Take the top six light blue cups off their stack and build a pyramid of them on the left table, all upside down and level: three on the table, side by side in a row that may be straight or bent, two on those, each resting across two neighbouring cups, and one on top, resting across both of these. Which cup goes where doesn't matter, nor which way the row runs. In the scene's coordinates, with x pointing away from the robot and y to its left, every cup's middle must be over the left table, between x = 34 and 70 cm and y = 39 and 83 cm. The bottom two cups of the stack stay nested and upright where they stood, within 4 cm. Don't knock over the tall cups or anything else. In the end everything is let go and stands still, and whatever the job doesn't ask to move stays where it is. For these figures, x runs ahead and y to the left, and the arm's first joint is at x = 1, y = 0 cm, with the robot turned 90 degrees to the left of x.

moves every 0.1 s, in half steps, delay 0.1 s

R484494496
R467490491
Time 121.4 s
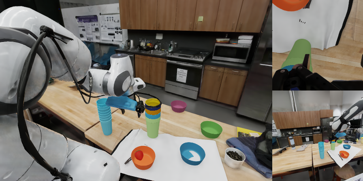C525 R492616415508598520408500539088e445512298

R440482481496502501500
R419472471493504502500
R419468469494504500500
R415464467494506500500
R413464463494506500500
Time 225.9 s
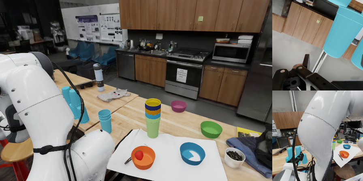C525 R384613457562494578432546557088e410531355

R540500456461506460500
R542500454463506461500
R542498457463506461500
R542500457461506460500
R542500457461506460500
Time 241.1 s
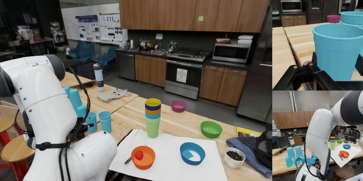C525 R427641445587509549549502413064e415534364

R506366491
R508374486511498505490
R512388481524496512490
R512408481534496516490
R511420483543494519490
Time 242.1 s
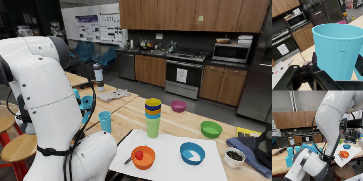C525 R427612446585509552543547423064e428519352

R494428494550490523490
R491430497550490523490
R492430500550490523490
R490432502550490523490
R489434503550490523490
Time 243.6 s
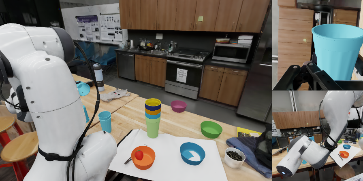C525 R418586455577501564496600502064e435514345

R465454525544488529490
R465456527543488531490
R462460530543488531490
R461462532541488532490
R458466535541486532490
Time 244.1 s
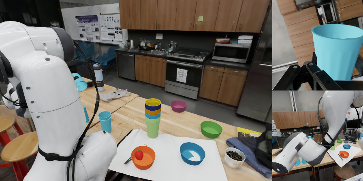C525 R413579459574499567477594527064e435514345

R457470536541486532490
R457474539541486532490
R455478540541488532490
R454482542540488533490
R454484544540486533490
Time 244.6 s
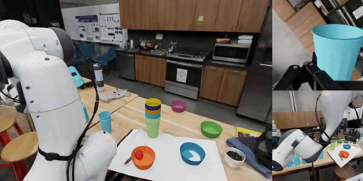C525 R406574465570497571452572550064e434515346

R453486546539486532490
R454486547539486532490
R454490547539486532490
R455492549540486533490
R454496550539486535490
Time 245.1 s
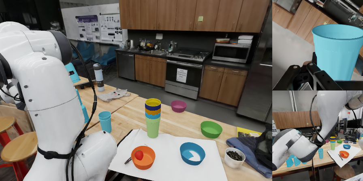C525 R400572472567495574434544562064e430517349

R454498550537486533490
R451498550537486533490
R451498550536486535490
R446506556534486533490
R440512564533486532490
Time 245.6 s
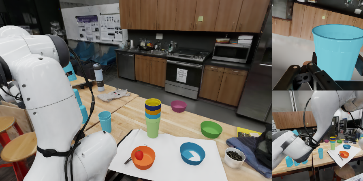C525 R393572478564494577424513564064e426520353

R444536560523490519490
R451554553514492508490
R461552540507494501490
R468548530504496499490
R475540523503496497490
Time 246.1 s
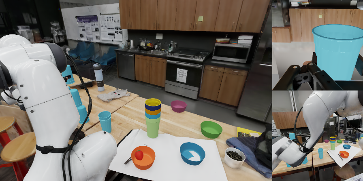C525 R387582485562493578422499562064e420527359

R480528517503496494490
R486524514503496494490
R489520511503496494490
R489516511503496494490
R489512509501496493490
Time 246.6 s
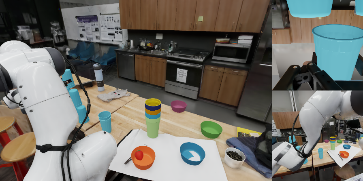C525 R386588486562493578422498562064e417530361

R489510509501496493490
R489510509501496493490
R489510509503496494490
R490508507503496494490
R490504507503496494490
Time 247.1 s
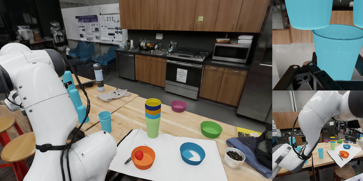C525 R386591486562494578422498562064e416531362

R490498507501496493490
R490494507501498493490
R490494507501498493490
R490494507501498493490
R492494506501498493490
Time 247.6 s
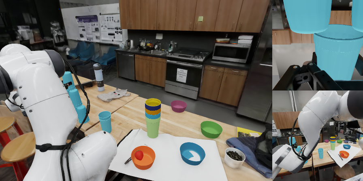C525 R385591487562493578421498562064e416532363

R493494502500498494490
R494494500
R494494497
R496496496
hold
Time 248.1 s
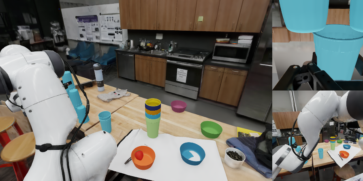C525 R384590487561491579421500561064e415532363

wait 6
R501502496
R501504493
R501504490
R501506490
R501504490500500500525
R503504491500500500525
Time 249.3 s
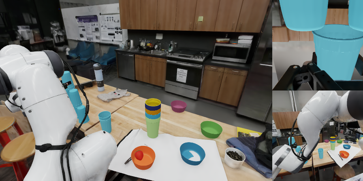C525 R384590487560491579421500561064e415532362

R503504491500500500525
R504504493500500500517
R498502484500500500508
R493500479
R484496468
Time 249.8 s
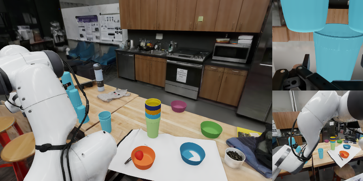C525 R383591486560491579420501560088e414532362

R478494459
R474492449
R471492444
R462488433
R459488427
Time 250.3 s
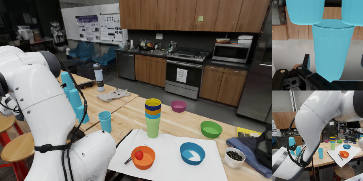C525 R376590477560490580420500560088e412532359

R471488441
R475490445
R482490455
R485490458
R491492466
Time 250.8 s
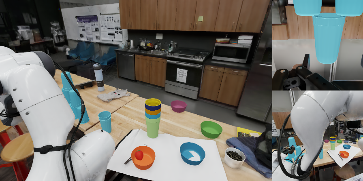C525 R369588469560490580420500560088e411531356

R491492469
R494494472
R495494473
R495494476
R497494477
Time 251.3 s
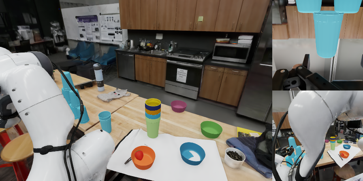C525 R367588465560490580420500560088e410531355

R497494477
R495494479
R497494480
R501494484
R503494489
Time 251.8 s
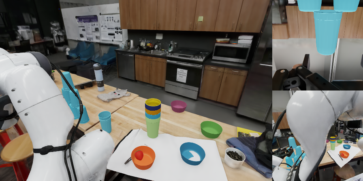C525 R365588463559490580420500560088e410531354

R506496491
R506496491
R506496491
R504496493
R504498496
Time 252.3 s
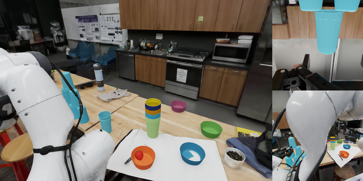C525 R365587462560491579420500561088e410531353

R504500499
R504502501
R504502504
R503502503
hold
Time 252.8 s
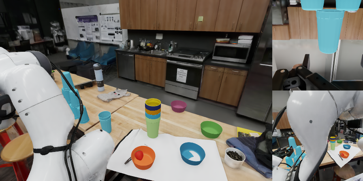C525 R366587462561491579421500561088e410530353

hold
hold
hold
hold
hold
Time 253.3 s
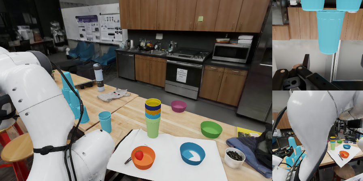C525 R366587462561491579421500561088e410530353

hold
hold
hold
hold
hold
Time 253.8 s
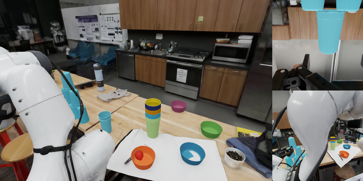C525 R366587462561491579421500561088e410530353

hold
hold
hold
hold
hold
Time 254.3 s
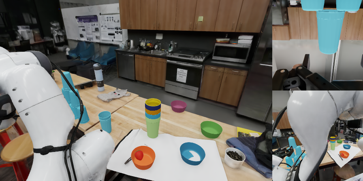C525 R366587462561491579421500561088e410530353

done
